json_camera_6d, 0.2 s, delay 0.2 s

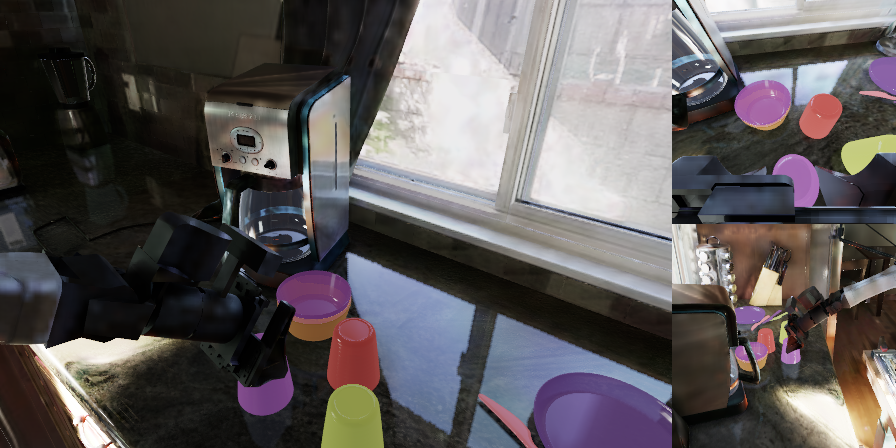R -98 175 558, 56 30 77, 69 34 -64, 74. Camera 480, 0 -88 -47
{"arm": {"position": [-0.098, 0.175, 0.558], "rotation": [0.452, -0.892, 0.014, 0.691, 0.340, -0.637], "gripper": 0.074}}

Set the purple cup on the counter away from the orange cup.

{"arm": {"position": [-0.099, 0.129, 0.529], "rotation": [0.450, -0.893, 0.004, 0.689, 0.344, -0.638], "gripper": 0.074}}
